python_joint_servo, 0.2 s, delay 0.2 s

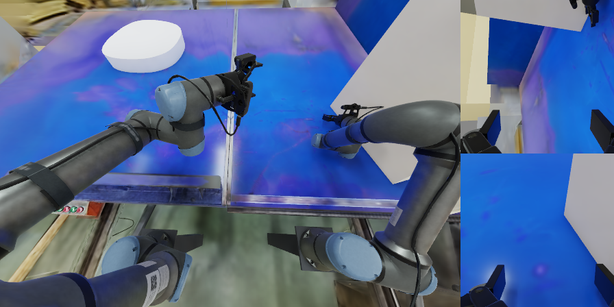R joints -101 -139 -105 30 98 -7, 714 -637 19, 82 -7 -57, -9 -100 0, 87. L joints -104 -91 -115 6 60 92, 505 -84 438, 63 -72 -29, -29 14 -95, 87. Camera 70 1 749, 47 2 -88, -1 -100 -3
right.servo_j([-1.770, -2.434, -1.837, 0.524, 1.709, -0.119])
right.gripper.move(0.087)
left.servo_j([-1.821, -1.594, -2.002, 0.109, 1.043, 1.610])
left.gripper.move(0.087)

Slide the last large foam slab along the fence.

right.servo_j([-1.774, -2.439, -1.820, 0.517, 1.691, -0.133])
right.gripper.move(0.088)
